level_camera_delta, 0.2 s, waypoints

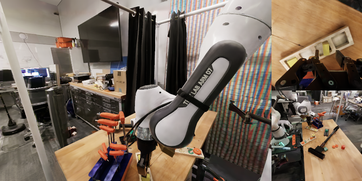R 32 417 353, 0 100 0, -36 0 -93, 37. Camera 474, -1 24 97, 100 2 0

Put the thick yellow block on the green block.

R501510499500488500501
